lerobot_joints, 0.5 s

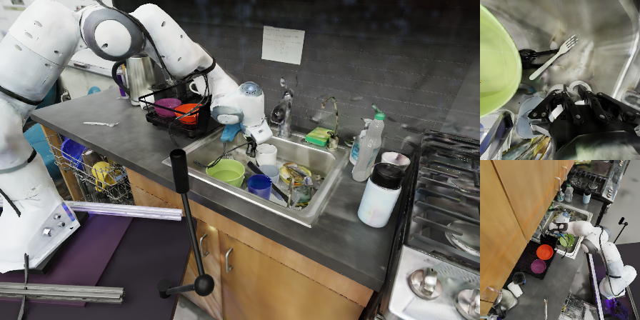R joints -59 45 3 -96 38 152 13, 590 436 81, 4 42 -91, 20 89 42, 34. Camera 594 -501 644, -5 84 -54, 100 7 1
{"j1.pos": -59.1, "j2.pos": 44.9, "j3.pos": 3.4, "j4.pos": -96.0, "j5.pos": 38.0, "j6.pos": 152.2, "j7.pos": 12.6, "grip.pos": 39}

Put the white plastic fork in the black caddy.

{"j1.pos": -56.3, "j2.pos": 44.8, "j3.pos": 0.4, "j4.pos": -96.4, "j5.pos": 38.2, "j6.pos": 153.9, "j7.pos": 20.5, "grip.pos": 39}
